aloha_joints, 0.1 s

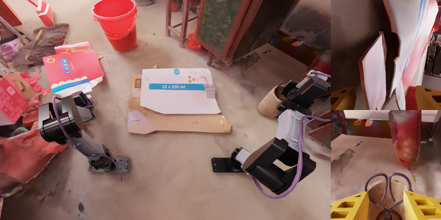R joints -41 63 48 -1 0 0, 287 -563 277, 72 -63 -28, -66 -75 0, 32. L joints 27 97 31 38 -12 -95, 355 526 69, 68 57 -46, 37 27 89, 58. Camera -125 19 770, 51 1 -86, 1 -100 -1
[0.472, 1.694, 0.537, 0.668, -0.202, -1.651, 0.62, -0.723, 1.103, 0.830, -0.012, 0.001, 0.002, 0.34]

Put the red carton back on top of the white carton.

[0.489, 1.781, 0.568, 0.721, -0.191, -1.645, 0.63, -0.723, 1.103, 0.830, -0.012, 0.001, 0.002, 0.34]
